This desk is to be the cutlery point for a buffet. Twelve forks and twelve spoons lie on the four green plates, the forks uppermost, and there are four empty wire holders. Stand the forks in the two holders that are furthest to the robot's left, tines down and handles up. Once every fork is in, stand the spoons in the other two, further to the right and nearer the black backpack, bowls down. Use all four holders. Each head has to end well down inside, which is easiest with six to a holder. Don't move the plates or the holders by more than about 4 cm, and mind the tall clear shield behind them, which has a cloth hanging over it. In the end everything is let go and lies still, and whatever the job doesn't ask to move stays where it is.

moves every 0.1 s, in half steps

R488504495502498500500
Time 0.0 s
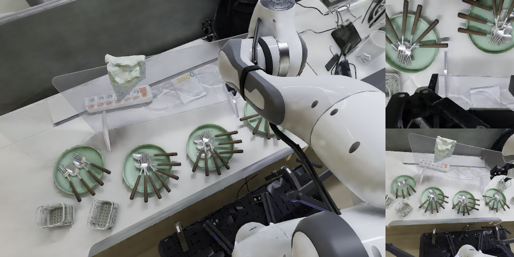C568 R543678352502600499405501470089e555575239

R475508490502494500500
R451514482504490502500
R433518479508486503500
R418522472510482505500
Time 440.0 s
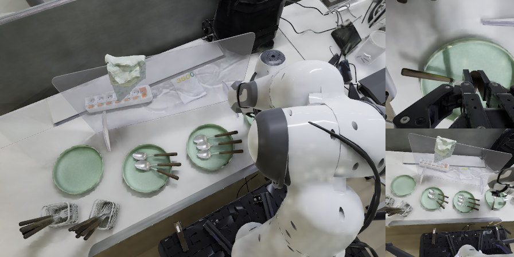C568 R566731362510599502476501597015e548587276

R549412522490514551490
R542414531492514550490
R535414543494514548490
R532414551497516546490
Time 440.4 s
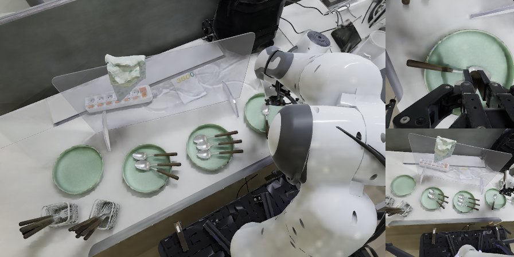C568 R575718366484599497488502599015e556586275

R528418560499516544490
R527424566501516542490
R522430574501516538490
R522432578501518536490
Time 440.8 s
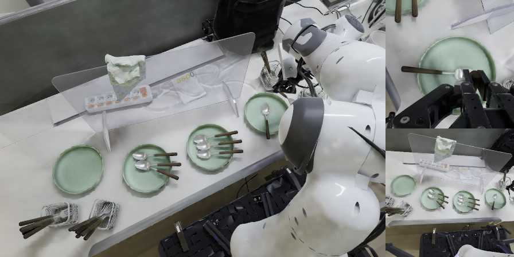C568 R580707374466594499500501600015e561588277

R518434584503518534490
R517434588503520534490
R517436590503522534490
R519436592503524534490
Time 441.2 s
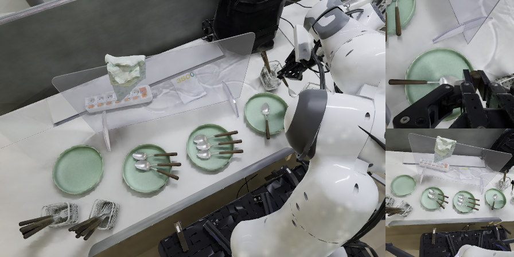C568 R583699385452588505511500599015e566593283

R523440594505524535490
R525442596507524535490
R529446598509526537490
R529450596509524537490
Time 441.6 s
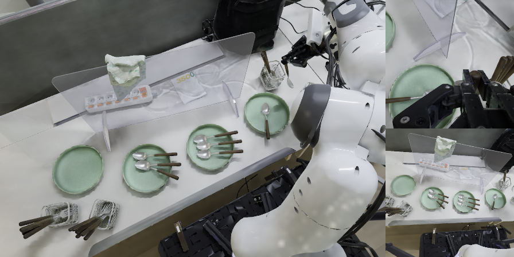C568 R586692398441579515525500597015e571599288

R523460572508518529490
R519466568508516527490
R511468563508514527490
R507468563508514527490
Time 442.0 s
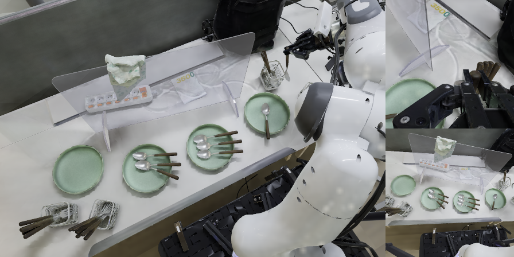C568 R588691407434571523533500594015e576604292

R508470553508510523490
R503474544507508519490
R499476536507506515490
R494476530505504512490
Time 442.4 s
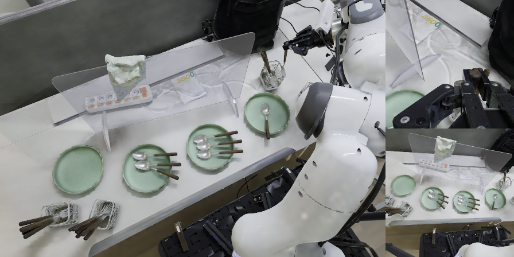C568 R588691412430566527537501593015e578608295

R494474528505504512490
R496474524505504510490
R496476520505504508490
R495478518505502508490
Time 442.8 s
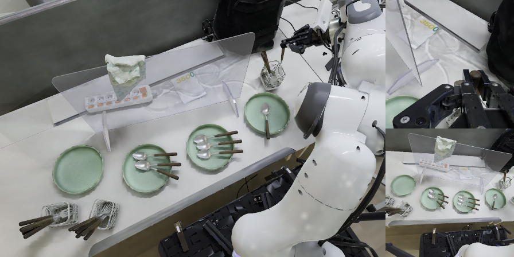C568 R586691414429564528538501593015e578610296

R495478516506502506490
R499478514504502506490
R503476512504504504490
R507476513504504504490
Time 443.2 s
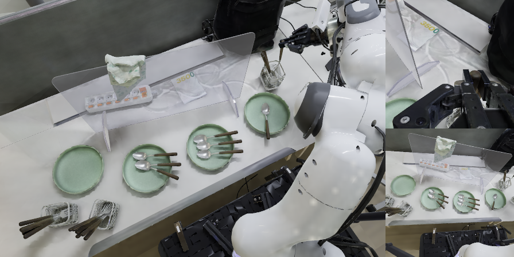C568 R585691415428564528537502593015e578610296

R507476511504504504490
R507476511506504504490
R505480508504502504490
R506486504
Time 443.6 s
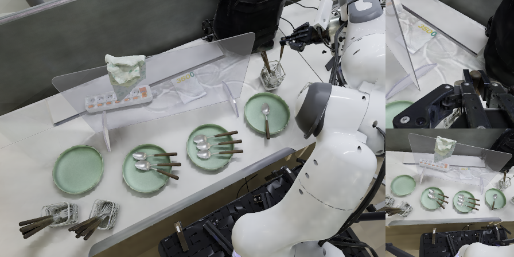C568 R585689416428563530539501592015e579610296

R502492502
R500496500
hold
R496500498
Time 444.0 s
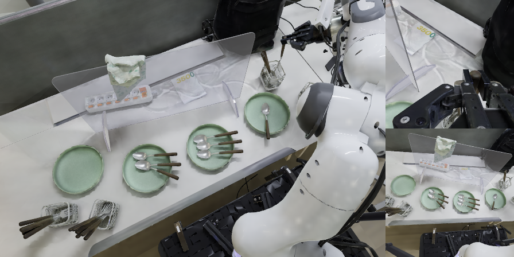C568 R586688417428562530539500592015e579610296

hold
hold
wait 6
R498516500
R494530502
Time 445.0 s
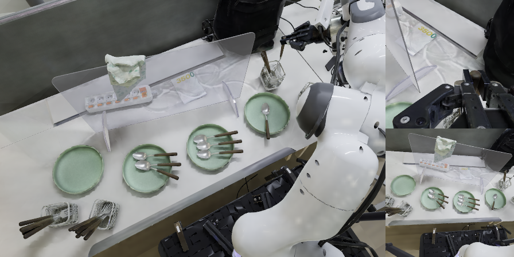C568 R585689416427562530539501592015e579611296

R498548500
R500560500
R504566500
R508564503506500496490
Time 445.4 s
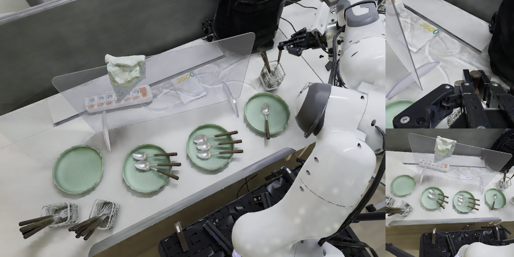C568 R585696415426562528538504592015e580613298

R510550505506500496490
R510540503508500497490
R510532503508500497490
R512528505508500497490
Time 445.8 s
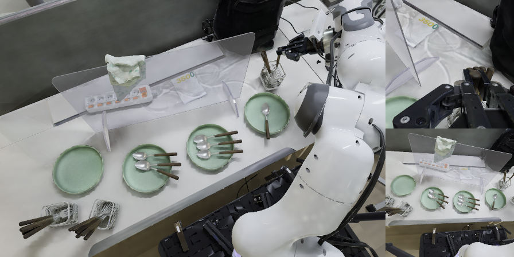C568 R586702415426561528539504592015e581616299

R510526505508500495490
R508522505508500495490
R508522505506500496490
R506522504506500496490
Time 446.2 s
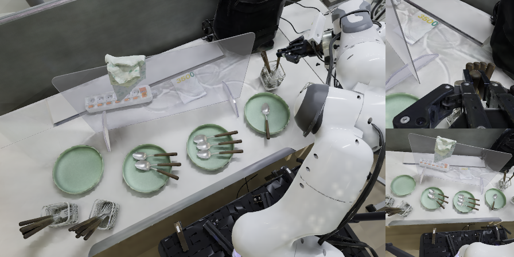C568 R586705415426562528539504592015e581617299

R508524505506500496490
R508518507508500497490
R506512506508500497490
R505508508508500495490
